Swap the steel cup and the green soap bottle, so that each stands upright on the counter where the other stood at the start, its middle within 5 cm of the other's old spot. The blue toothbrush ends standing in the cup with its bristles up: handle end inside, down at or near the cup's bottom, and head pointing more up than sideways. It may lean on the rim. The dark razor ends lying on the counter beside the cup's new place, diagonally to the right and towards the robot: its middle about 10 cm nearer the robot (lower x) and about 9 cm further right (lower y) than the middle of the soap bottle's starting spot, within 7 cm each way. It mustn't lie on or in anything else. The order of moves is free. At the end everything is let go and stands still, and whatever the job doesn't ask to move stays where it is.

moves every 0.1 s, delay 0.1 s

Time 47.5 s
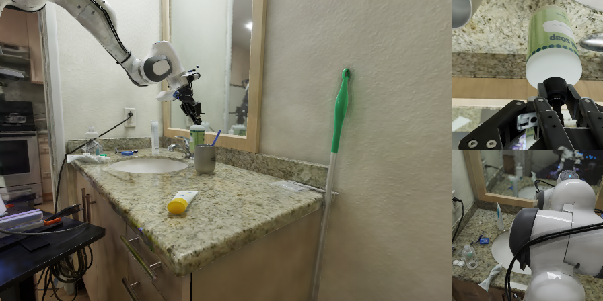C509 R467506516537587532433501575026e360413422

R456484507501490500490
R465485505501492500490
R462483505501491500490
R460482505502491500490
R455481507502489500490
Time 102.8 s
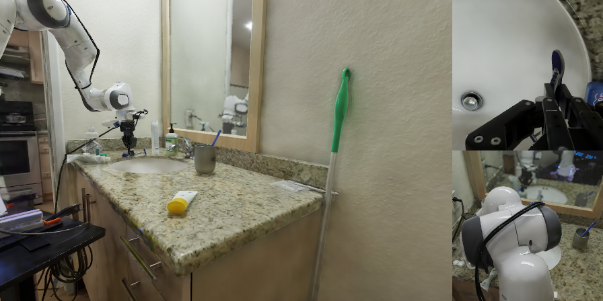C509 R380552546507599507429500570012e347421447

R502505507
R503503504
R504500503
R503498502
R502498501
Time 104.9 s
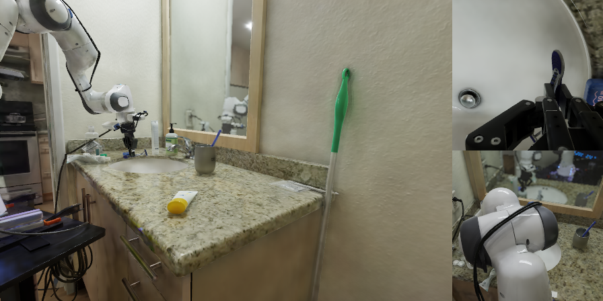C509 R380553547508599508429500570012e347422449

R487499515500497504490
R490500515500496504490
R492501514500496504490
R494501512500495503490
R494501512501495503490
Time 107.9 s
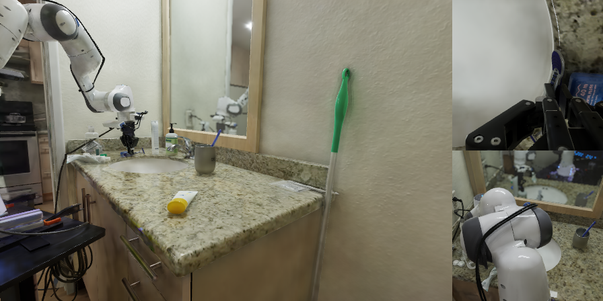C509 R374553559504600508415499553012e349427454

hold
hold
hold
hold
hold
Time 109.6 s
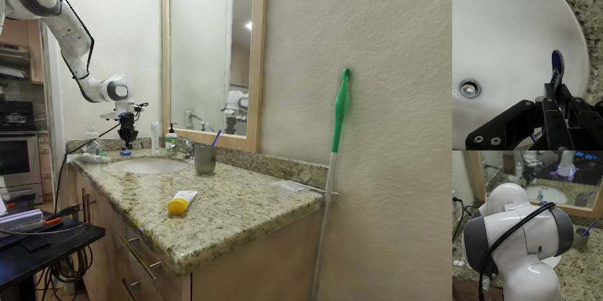C509 R380542536503600506414500551012e346415437

R495492448500499497490
R497491447500499497490
R498491442500499497490
R500491451501499497490
R504491449501499497490
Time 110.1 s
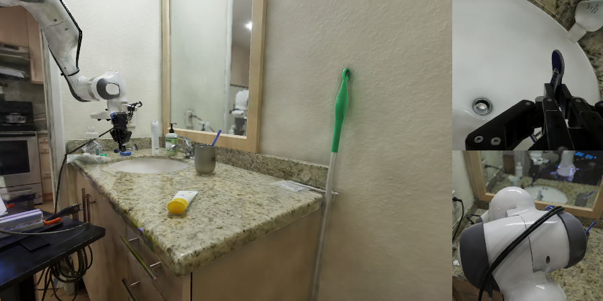C509 R379542520504600504414502550012e342410427

R508491448501499497490
R511492444500499497490
R509492453501499497490
R511492453501499497490
R514492453501499496490
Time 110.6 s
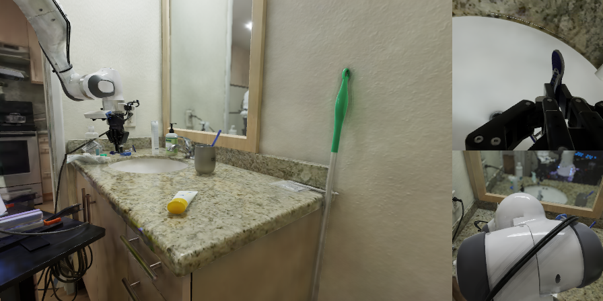C509 R382542506506600503413504549012e339407418

R518492449500499496490
R515492456500499496490
R519492456500498496490
R521492457501498496490
R525492454500498496490
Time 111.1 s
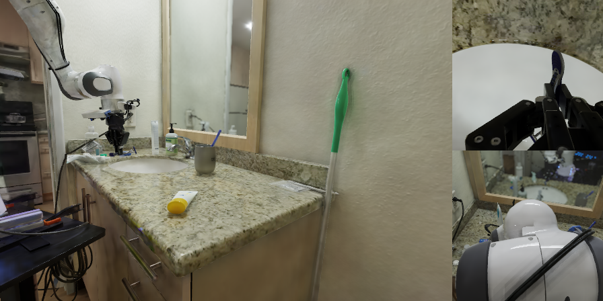C509 R389541492507600502413505548012e337405411

R521493460500498496490
R522493461500498495490
R523493461500498495490
R527493458500498495490
R521493464501498496490
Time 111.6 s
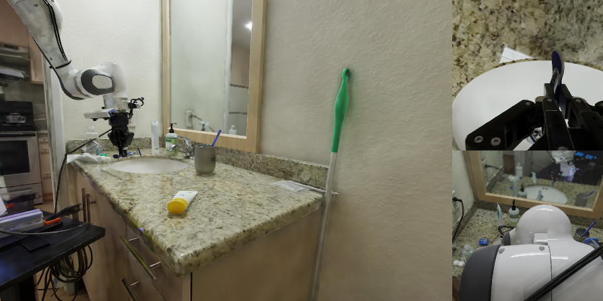C509 R400541480509600500412507547012e336405406

R523493464501498496490
R524493464500498496490
R528493462500498496490
R522493468500498497490
R523493467500498497490
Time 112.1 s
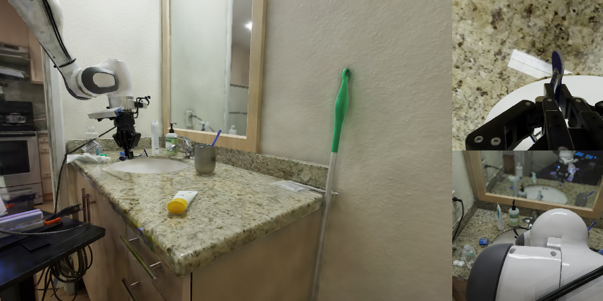C509 R411540468510599500412509546012e337404404

R524493467500498496490
R528493464500498496490
R523493470500498496490
R525493471500498496490
R528493471499497496490
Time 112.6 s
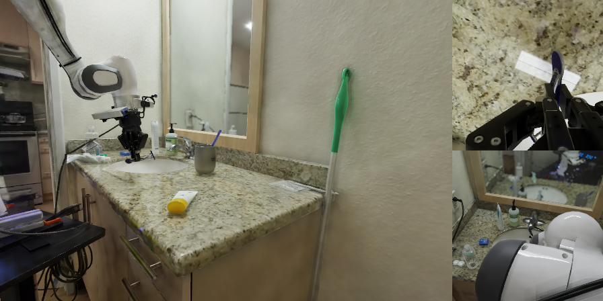C509 R421540457512599500412511545012e338404402

R533494469499497496490
R528495474499498497490
R531498476498498497490
R535500479498498497490
R542502478497498497490
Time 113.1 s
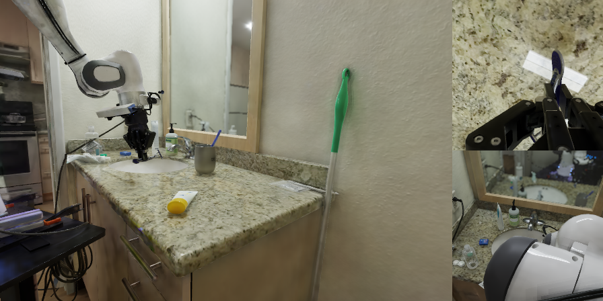C509 R431538448514599500411513544012e340405401

R536503482497498497490
R539504485498498498490
R542503489498498498490
R547503490498499498490
R539503492
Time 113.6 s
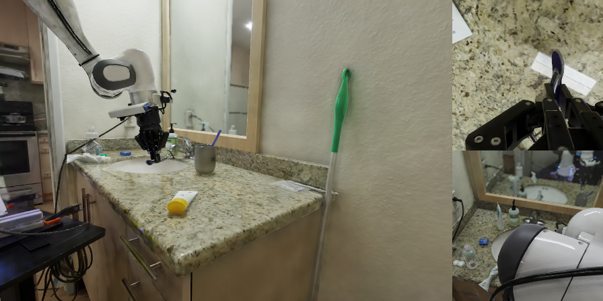C509 R446537442517599498410516541012e347406405

R541504496498499498490
R543504499
R548502501498499498490
R541502500
R542503502
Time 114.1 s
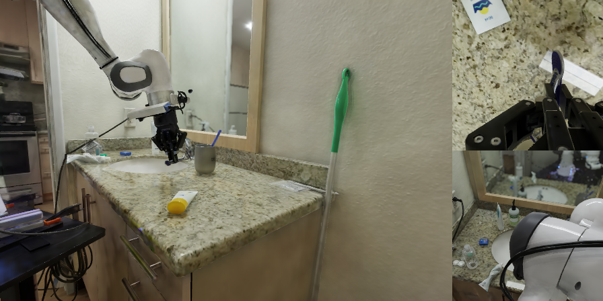C509 R461537442519598497410519540012e355409412

R542503504498499499490
R546502506
R538501505
R539503507498500500490
R541505508498499500490
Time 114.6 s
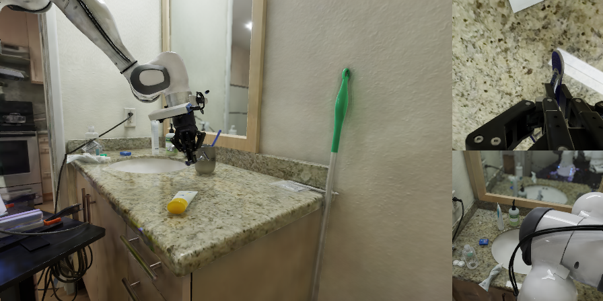C509 R476538444521598497410521538012e365414419

R546505509
R537505507
R536512506498500500490
R533517505
R526516505
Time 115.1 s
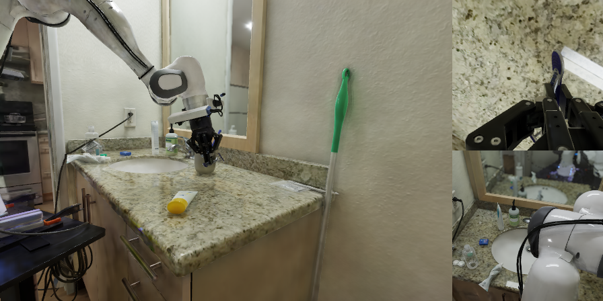C509 R489540446522597496410522537012e373421424

R520519503498500500490
R515519502
R510517501
R508513501
R507510500
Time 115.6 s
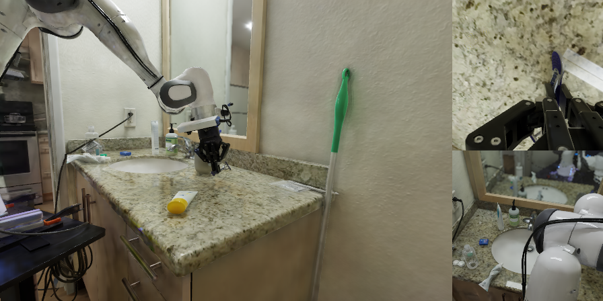C509 R494548447521598494410522537012e379427427

R506508500
R505507500
R504507500
R504508500
R504508500
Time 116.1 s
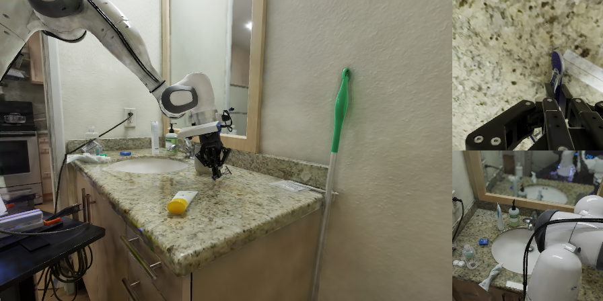C509 R494552448521598494410522537012e381429428

R504505499
R504502499
R504499500
R503498500
R503498500
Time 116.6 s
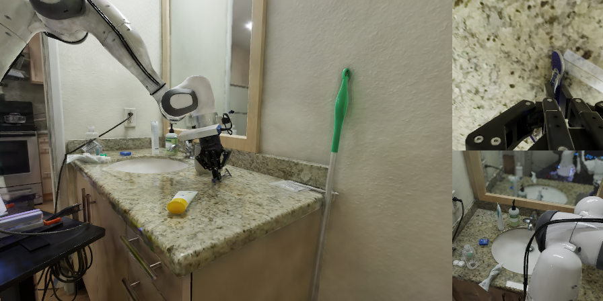C509 R494553448521597494410522537012e382429428

R503499500
hold
hold
hold
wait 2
R500500499500500500520
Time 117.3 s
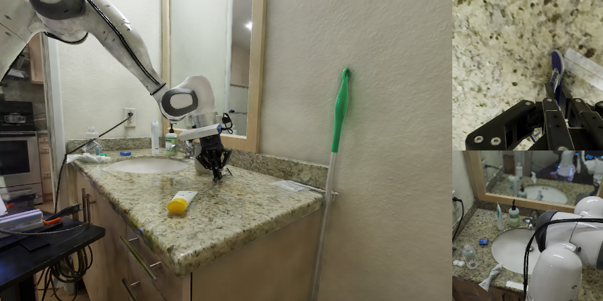C509 R495553448522597494410523537012e382429428

R500500499500500500520
R500500499500500500520
R500500499500500500512
hold
hold
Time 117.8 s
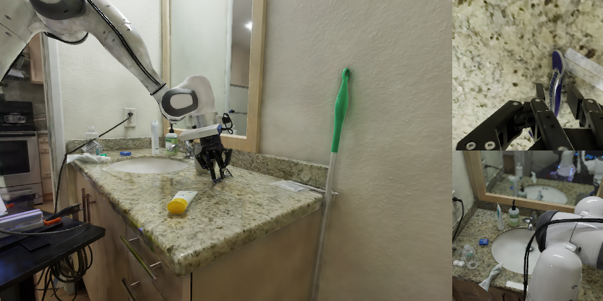C509 R495553447522597494410523537032e382429428

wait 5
R499488500
R499476500
R497456503502504499500
R493438506503508498500
R485433511506515497500
R479434515508520496500
R474446517509523495500
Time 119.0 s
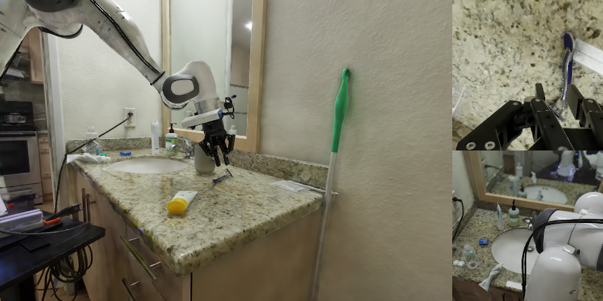C509 R499535451528596498416526547032e377424426

R472457516509524495500
R472466514508525495500
R474470513508525494500
R476471513509525493500
R476472513509525493500
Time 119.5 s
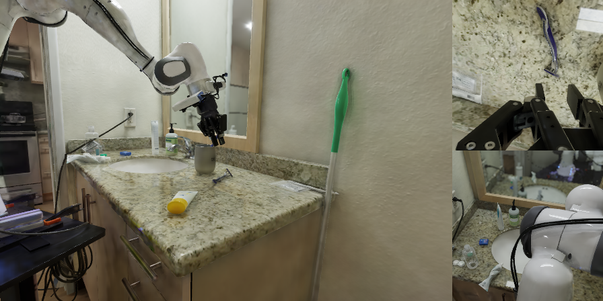C509 R494522458535594500436524573032e367418425

R476472514510524493500
R476472515510524493500
R475473516510524492500
R475474517510524492500
R474476519511524492505
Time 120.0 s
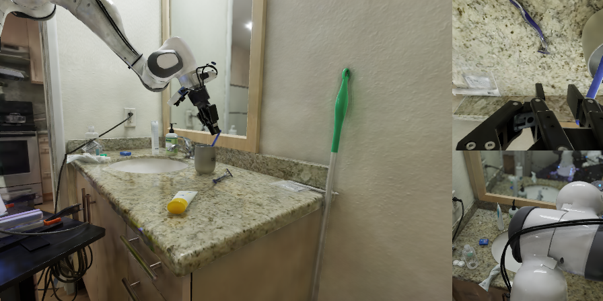C509 R491513465545589498464520591032e360414425

R474477520511524493505
R475480520511523493505
R476483517510521494500
R478487512508518495500
R480490508507515496500
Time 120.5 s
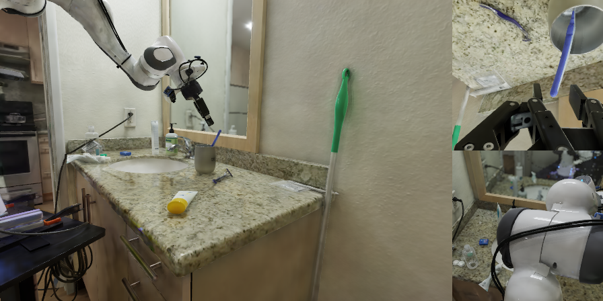C509 R486506475553585496492509599036e355412425

R482491505506514497500
R483492503505512498500
R484493502504511498500
R485493501502509499500
R488495500502508499500
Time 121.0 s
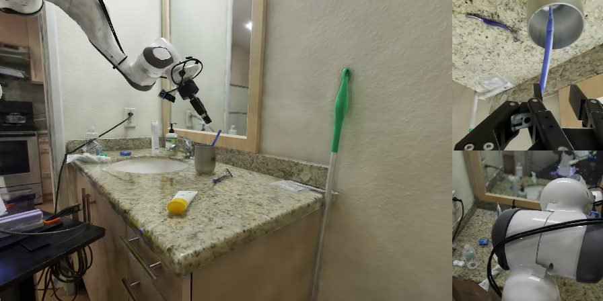C509 R484505479556583495506502600036e354412426

R491497499502508498500
R494498499501507498500
R495498497500506498500
R495499497499504499500
R495499496499503499500
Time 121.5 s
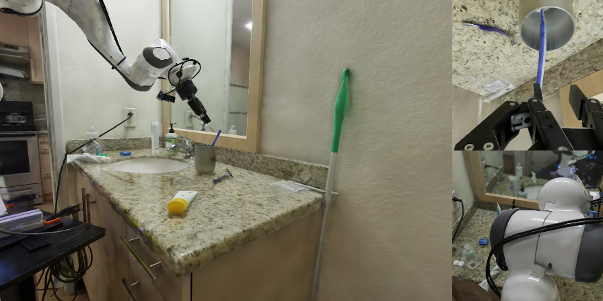C509 R483505480556582494511499599036e353412426

R496499495499503499500
R496499496499503499500
R495499496499503499500
R495499497
R495500498
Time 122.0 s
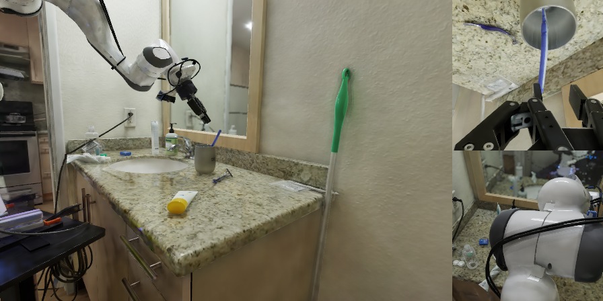C509 R483505480557582493513500599036e353412426

R496499498
R497499498
R498499498
R497499499
R497499499
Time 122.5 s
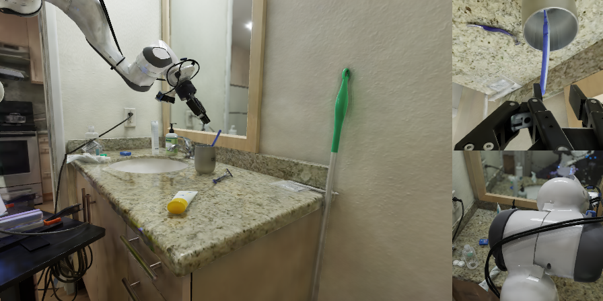C509 R482505479557582492514500599036e352412426

R498498500
R498498500
hold
hold
hold
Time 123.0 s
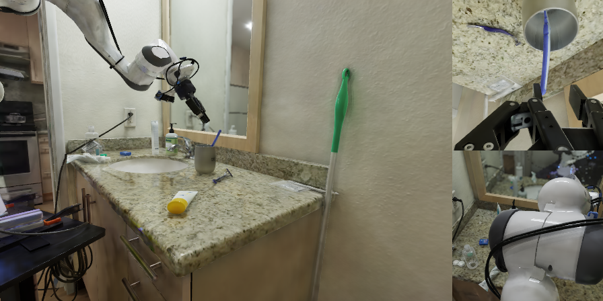C509 R482505479557582492514500599036e352411425

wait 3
R503507500499503500500
R506514499499506500500
R512523498499508500500
R518530498500508500500
R520529500499507499500
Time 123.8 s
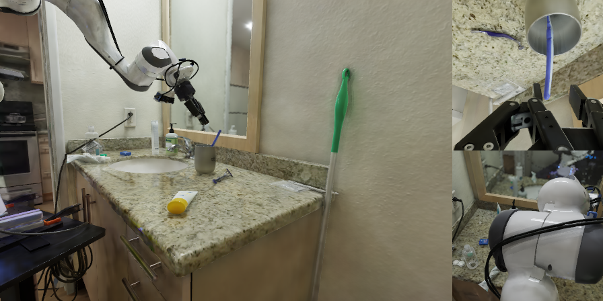C509 R481508478555583489519500598036e353412427

R524528500500505499500
R526524503501504498500
R526522504502503498500
R525520504502502498500
R522516504
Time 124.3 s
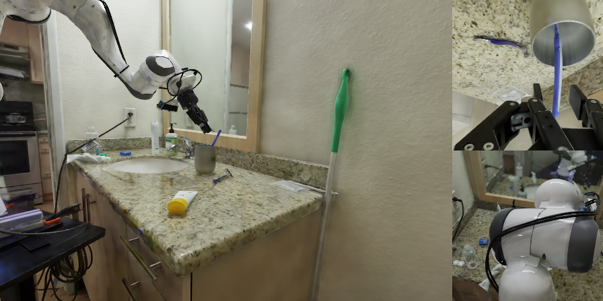C509 R484515476555582486523502597036e355415432

R521515504
R520514505
R520514505
R520515504
R520515504
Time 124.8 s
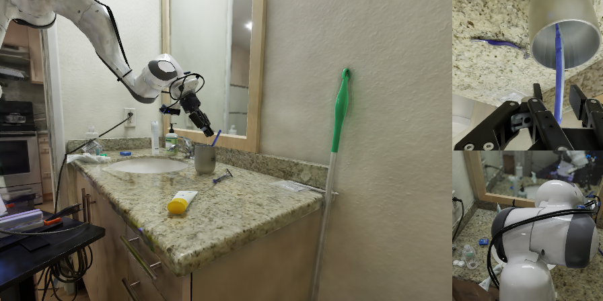C509 R486518476555582486523501597036e357417434

R519513504
R517511505
R516509505
R515508505
R514507505
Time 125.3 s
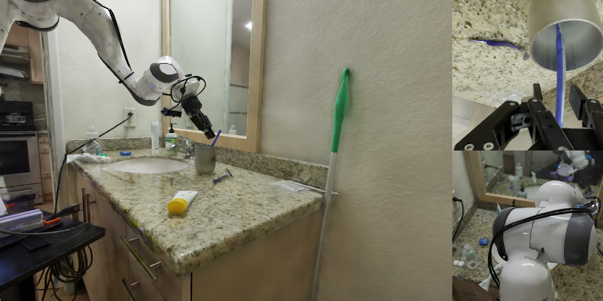C509 R487519475555582485524501597036e359418436

R514507505
R513507503
R510506502
R506504501
R502501501
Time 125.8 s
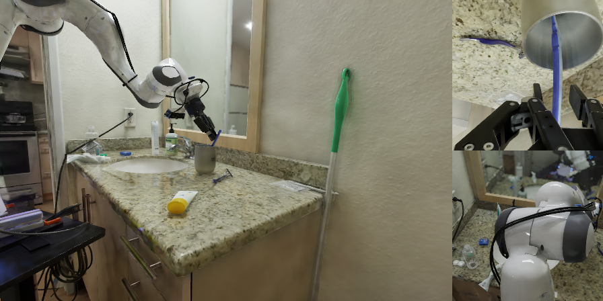C509 R491522476556582486524500597036e360420438

R499498501
R497497500
R497497499
R496498499
R496498498
R496498498
R496498498
R496498498
R496498498
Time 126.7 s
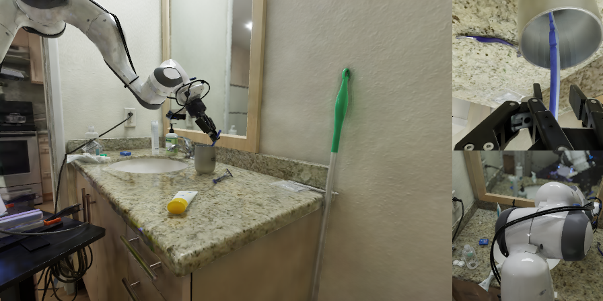C509 R492522477556582487523500597036e361421439

R496499498
R496500498
R497501498
R498501499
hold
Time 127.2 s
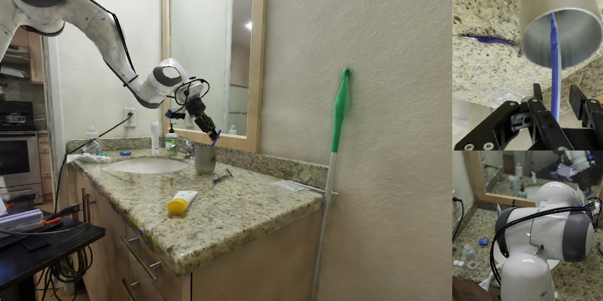C509 R491521476556582487523500597036e361420438

hold
hold
hold
R500500501499500500464
R500500501499500500464
R500500501499500500464
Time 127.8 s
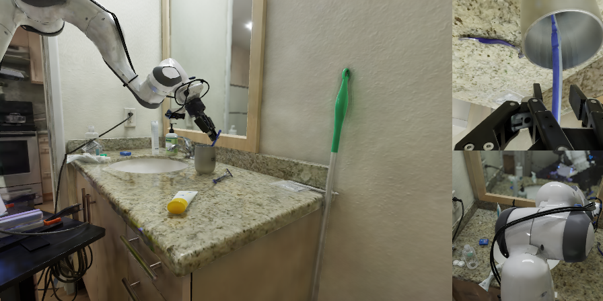C509 R491521476556582487523500597022e360420438

R501499501499500500479
R501500500500500500491
R502500499500500500491
R502500499500500500491
R502500499
R502500499
R502500500
R502500500
R503488499500501500491
R504476499501502501491
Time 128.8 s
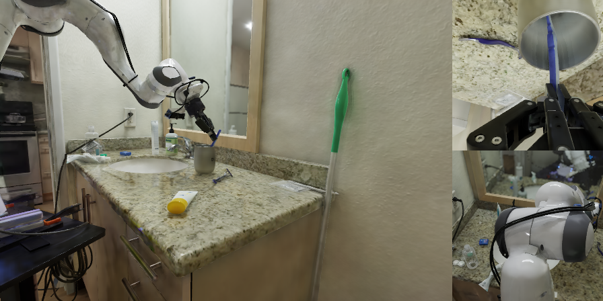C509 R491521477555582486523501597009e360419437

R507455499502503501491
R508438499503503502491
R508427498504503502491
R508422499505504503491
R507422499505504503491
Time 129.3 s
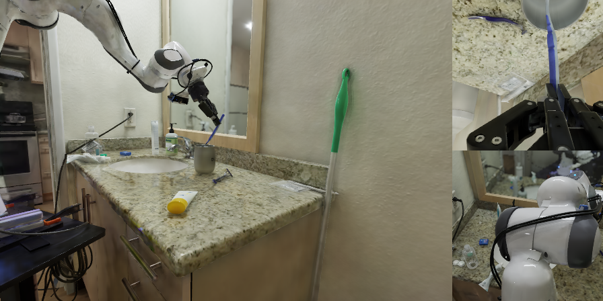C509 R494500475553584485528500596009e359416432

R508424501505504503491
R511444491507507505491
R514464482509511507491
R516494473511514509491
R517516468511515509491
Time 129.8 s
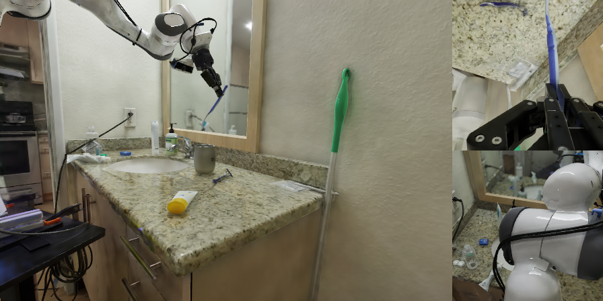C509 R496479469544589489538493592009e358414426

R516525473509513507491
R516532474508513507491
R516536476509514508492
R514532479508513507492
R516532475508514507492
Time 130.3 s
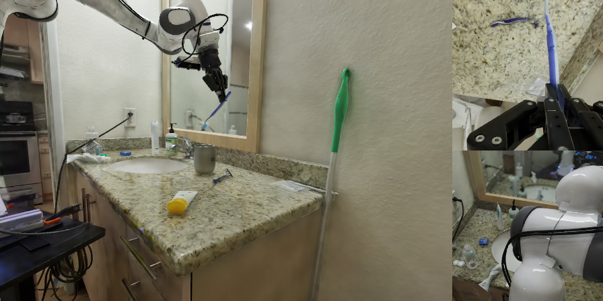C509 R498488457531595496554486583009e363415425

R517532473508515508492
R516528477507513507492
R518529475508513507492
R518531473509515508492
R517528477508513507492
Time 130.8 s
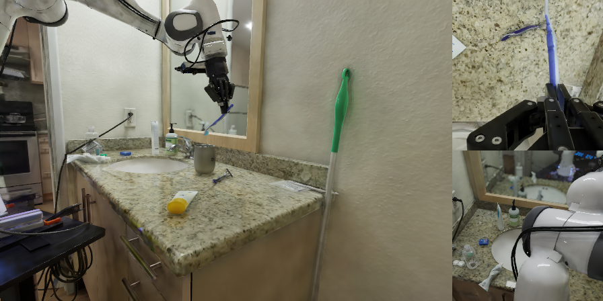C509 R500497447520598503568484571009e369418424

R518531473508514507492
R519533471508515508492
R517530476507513507492
R518531472507514508492
R519533471508515509492
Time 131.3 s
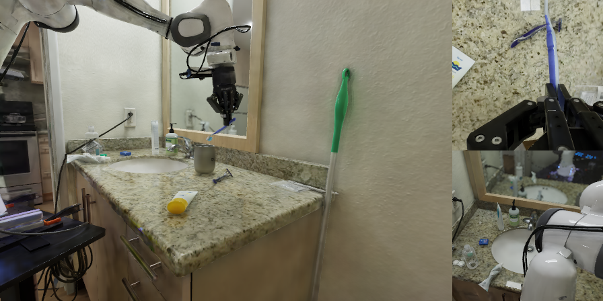C509 R502507437511599513580484558009e377422422

R518530474507513508492
R519533471508514508492
R520535469508515508492
R518532473507514508492
R518534469507515508492
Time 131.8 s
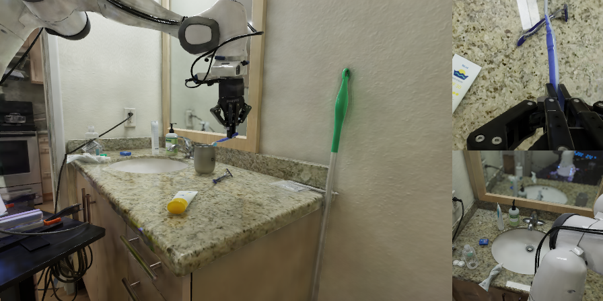C509 R505516426502597524589487543009e385428418

R519536468508516509492
R517534471507516509492
R518538470507516509492
R518541469507516510492
R517541472506516509492
